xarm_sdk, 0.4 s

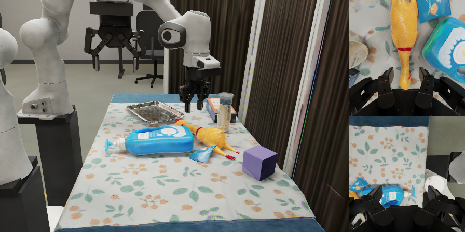R 321 -253 310, -4 -1 -100, -100 0 4, 85. L 567 16 113, -1 0 -100, -84 -54 1, 49. Camera 401 -998 463, 9 93 -35, 100 -9 2
right.set_servo_cartesian([320.8, -252.6, 309.9, 178.0, -0.7, -90.1])
right.set_gripper_position(849)
left.set_servo_cartesian([567.0, 15.6, 113.1, 179.6, 0.0, -57.3])
left.set_gripper_position(489)

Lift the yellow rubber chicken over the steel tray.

left.set_servo_cartesian([572.0, 14.9, 68.5, 180.4, -0.2, -56.5])
left.set_gripper_position(490)
